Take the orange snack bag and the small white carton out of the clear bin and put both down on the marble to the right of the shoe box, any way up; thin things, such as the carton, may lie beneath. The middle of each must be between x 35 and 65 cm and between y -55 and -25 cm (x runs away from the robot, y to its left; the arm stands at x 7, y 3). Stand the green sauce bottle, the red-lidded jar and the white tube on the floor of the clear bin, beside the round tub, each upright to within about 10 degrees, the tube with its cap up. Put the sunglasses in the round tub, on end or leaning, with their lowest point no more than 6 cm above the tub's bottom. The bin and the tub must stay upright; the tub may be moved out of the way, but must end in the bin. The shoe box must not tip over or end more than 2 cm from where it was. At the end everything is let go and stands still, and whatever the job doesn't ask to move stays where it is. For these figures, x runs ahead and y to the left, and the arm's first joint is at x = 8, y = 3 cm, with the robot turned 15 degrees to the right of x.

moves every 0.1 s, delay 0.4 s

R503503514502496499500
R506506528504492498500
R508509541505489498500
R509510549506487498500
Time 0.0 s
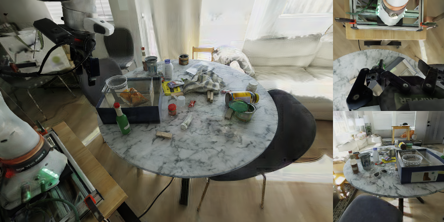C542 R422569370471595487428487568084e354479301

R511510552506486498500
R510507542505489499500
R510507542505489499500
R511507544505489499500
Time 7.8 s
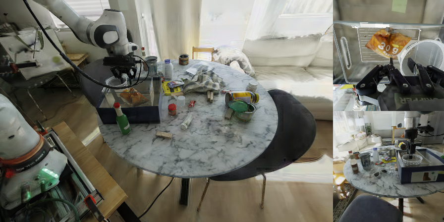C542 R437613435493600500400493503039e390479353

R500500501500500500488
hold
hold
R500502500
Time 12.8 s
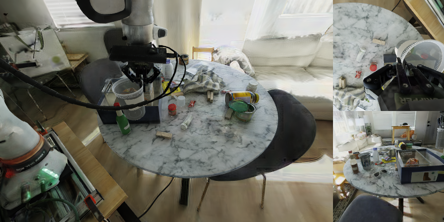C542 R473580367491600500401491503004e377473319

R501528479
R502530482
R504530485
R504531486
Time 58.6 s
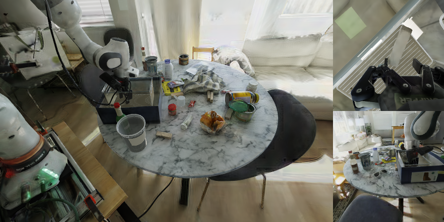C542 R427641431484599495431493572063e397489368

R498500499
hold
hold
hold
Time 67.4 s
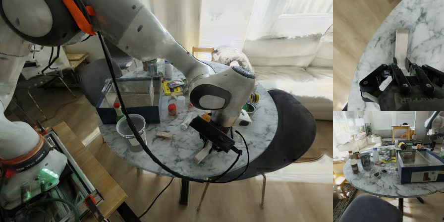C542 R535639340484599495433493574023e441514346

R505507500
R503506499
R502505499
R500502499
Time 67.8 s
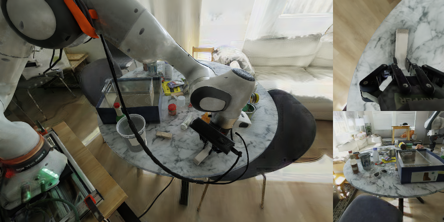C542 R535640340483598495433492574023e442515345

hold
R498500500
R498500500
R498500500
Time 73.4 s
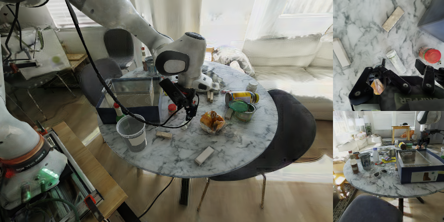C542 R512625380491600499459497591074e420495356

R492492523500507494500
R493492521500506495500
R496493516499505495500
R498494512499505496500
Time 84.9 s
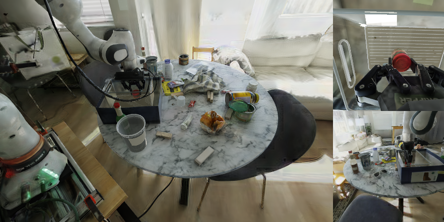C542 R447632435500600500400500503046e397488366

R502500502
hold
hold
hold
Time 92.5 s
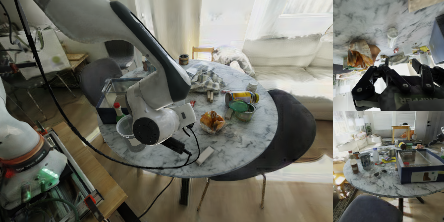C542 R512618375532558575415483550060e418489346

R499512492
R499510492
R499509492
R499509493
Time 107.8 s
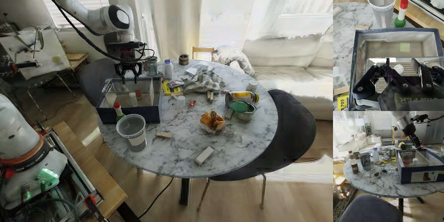C542 R447602415499586449400502506056e394484360

R485488451520498501500
R486488455519498501500
R487488457519498500500
R488489463517498500500
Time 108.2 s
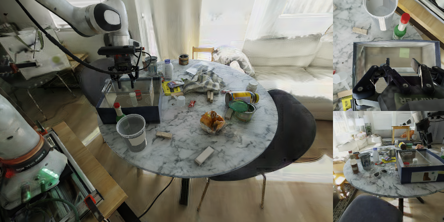C542 R445600401499593464400501505056e386476342

R488490468516498500500
R490491473513498500500
R492492479511498500500
R494493483510498500500
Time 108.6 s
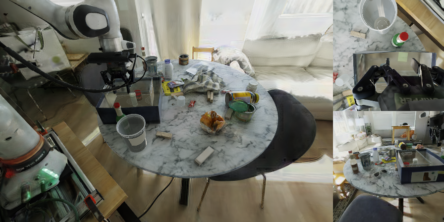C542 R444597388499598479400500505056e376473324

R495495487509498500500
R496495488508498500500
R497495489507499500500
R498495489506499500500
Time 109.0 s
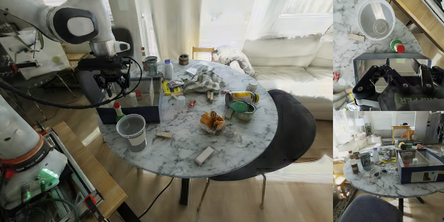C542 R442595381500599490400500504056e368474311

R499495489506499500500
R499496492505499500500
R500497495505499500500
R500497497504499500500
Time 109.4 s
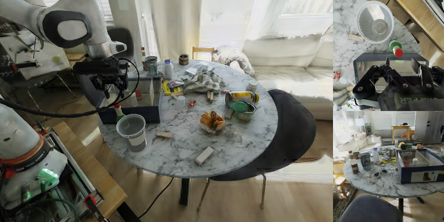C542 R441594377500600495400500504056e364476305

R501498498503498500500
R501498498
R502498498
R502498498
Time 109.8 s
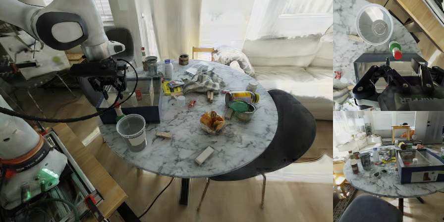C542 R440593376500600498400500504056e361477302

R501498499
hold
hold
hold
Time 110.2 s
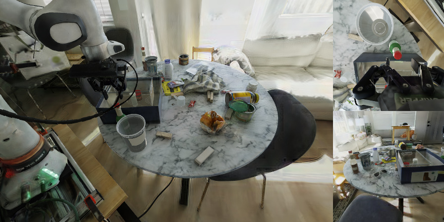C542 R440593375500600500400500503056e361477301

hold
hold
R500513499
R500523498
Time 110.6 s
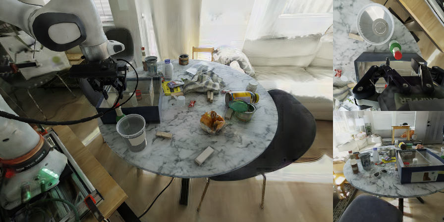C542 R440593375500600501400500502056e360478301

R500530497
R501527496
R503524497
R505521497
R505518498
R505517497
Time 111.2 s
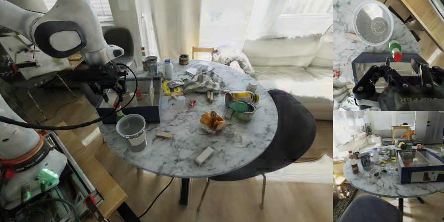C542 R439598375501600502400501502056e361477302

R504515498
R504514498
R504514498
R504513498
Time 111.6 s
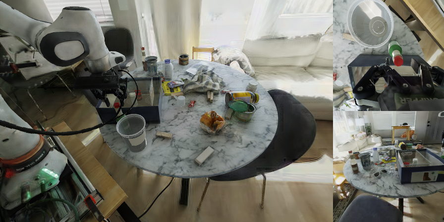C542 R439603375501600502400501503056e364476305

R504511498
R504508498
R504505498
R504504498
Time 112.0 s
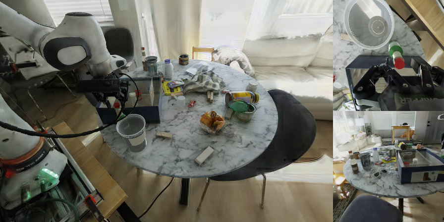C542 R439606375501600502400501503056e366475308

R504503498
R503503499
R503502499
R503501500
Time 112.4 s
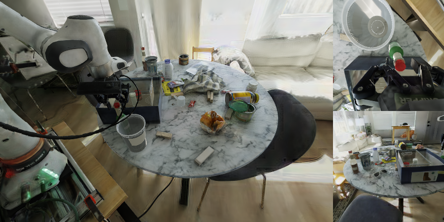C542 R439608375501600502400501503056e367475309

R502499501
R502498502
R501498502
hold
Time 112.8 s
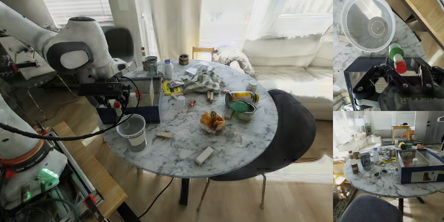C542 R440609374500600501400500503056e368474310

hold
hold
hold
hold
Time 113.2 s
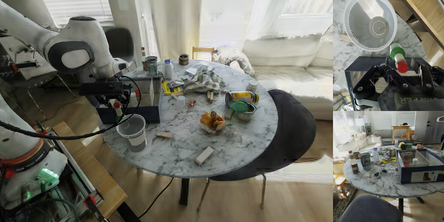C542 R441608374501600501400501502056e368474310

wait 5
R499500499500501501460
R499500500500501501460
R499500500500501500460
R499499501500500500460
R500499501500500500464
R500499501500500500472
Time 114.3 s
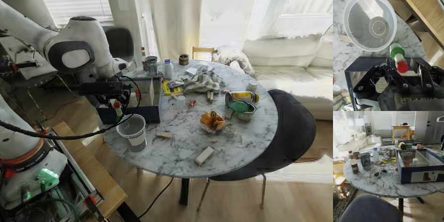C542 R441608374500600501400500502049e368474310

R500499500500500500475
R500499500500500500475
R500499500500500500475
hold
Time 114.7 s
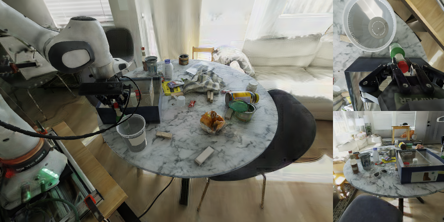C542 R440608374500600500400500503025e368474310

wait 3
R500485501
R500471501
R500449501
R500431502
R499420501
R497415501503500499490
R497422505503500499490
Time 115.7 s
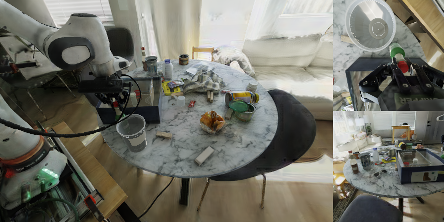C542 R441605374499600499400499503025e367475308

R498430510
R503451524
R508469537
R511485541
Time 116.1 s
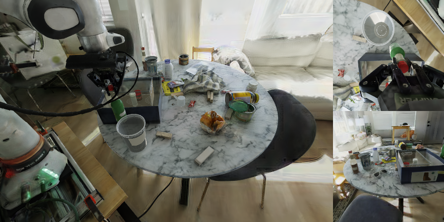C542 R442583374500600498400500503025e358479299

R515495545
R518499548
R521500552
R519501544
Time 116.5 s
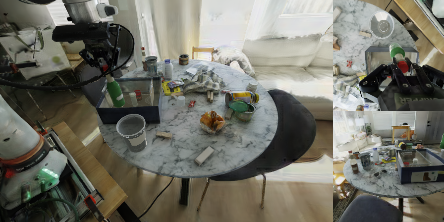C542 R442566379502600501400502502025e356480296

R520501546
R521502548
R523501553
R520502546
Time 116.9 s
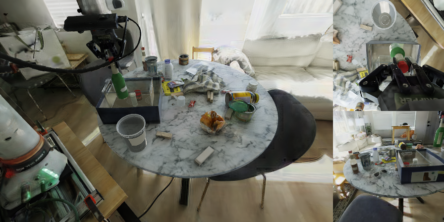C542 R445564390501600500400501502025e363476304

R521503547
R521504549
R523504554
R520505546
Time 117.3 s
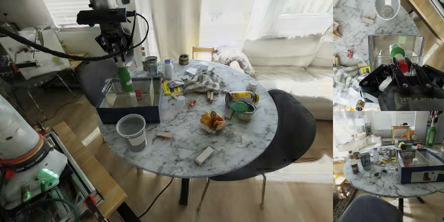C542 R450563401500600499400500502025e370474314

R521509547
R521511549
R521511548
R519523542
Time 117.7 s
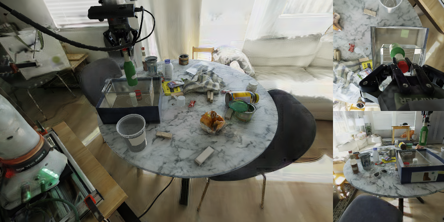C542 R454562412500600499400500502025e376473323

R516535535
R513544525
R509548518
R507547512
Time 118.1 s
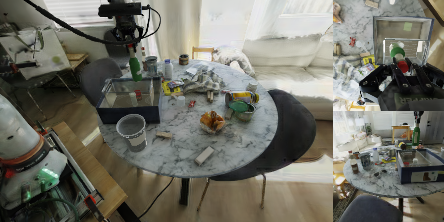C542 R458564422500600499400500502025e382474333

R504547509
R502545506503501500490
R501543504503501500490
R501541503503501500490
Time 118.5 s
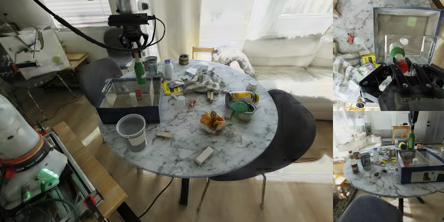C542 R461574428500600498400500502025e386475340

R501539503503501500490
R501538503503500499490
R501537502503500499490
R501528502503500500490
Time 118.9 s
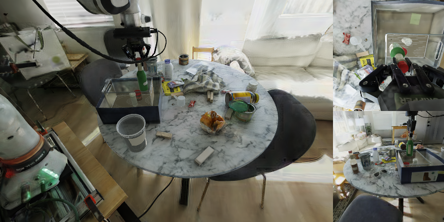C542 R461585429500600498400500502025e389477345

R500526502
R501524502503500500490
R501524502503500500490
R501521502503500500490
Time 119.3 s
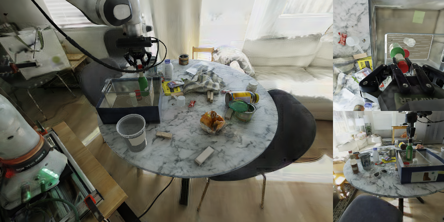C542 R461594430500600498400500503025e391478348

R501520501503500500490
R501519501503500499490
R501518501503499499490
R500518501503499500490
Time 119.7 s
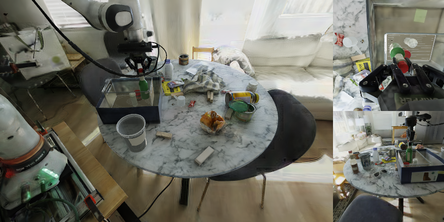C542 R461599430500600498400500503025e392479350

R500519501
R501517501
R501514500503499500490
R501512500503499500490
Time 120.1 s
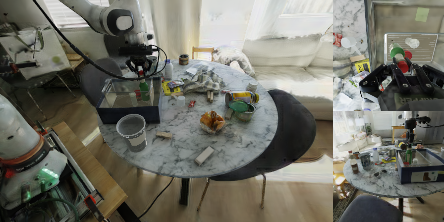C542 R461602430500600498400500503025e393480351

R501509500503499500490
R501509500503499500490
R501508500503499499490
R501508499
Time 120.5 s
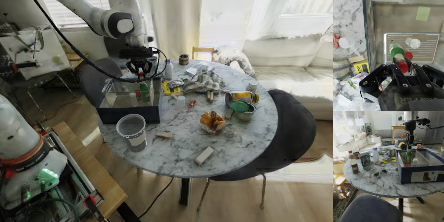C542 R461604430500600498400500504025e394480353

R501506499
R501503499
hold
hold
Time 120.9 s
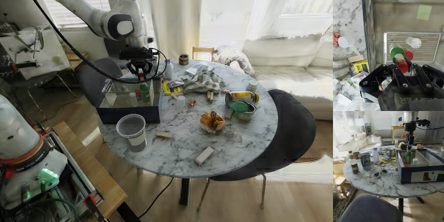C542 R461606430500600499400500503025e394480353

hold
hold
hold
hold
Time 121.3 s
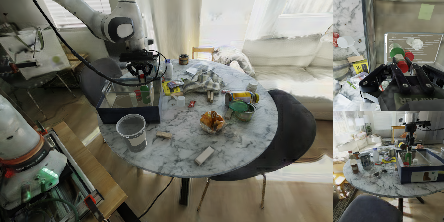C542 R461607430500600500400500503025e394480353

hold
R500499500500500500521
R500499500500500500521
R500499500500500500521
R500499500500500501515
R500499500500500501506
hold
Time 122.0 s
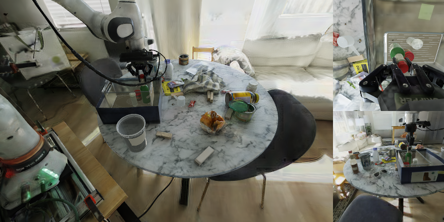C542 R461607430501600500400501503028e394480353

hold
hold
hold
hold
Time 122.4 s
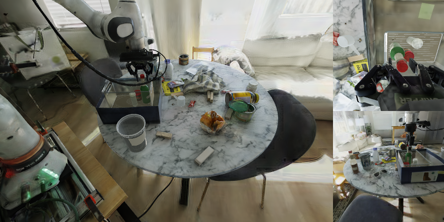C542 R461607430500600501400500503046e394480353

hold
hold
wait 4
R500487501500500500518
R499473501500500499518
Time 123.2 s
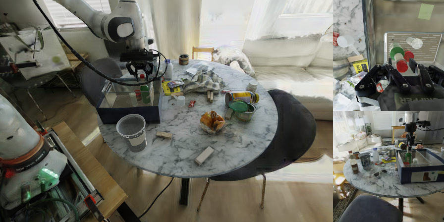C542 R461607430500600501400500503046e394480353

R496465509499498499516
R492462515498496498508
R487477526496493497500
R484494534495491496500
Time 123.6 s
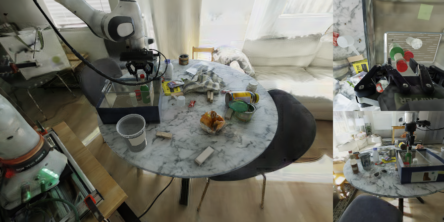C542 R461606430499600500400499503052e394480352

R484507536494491495500
R486519539493491495500
R489525540492491495500
R491528542492491495500
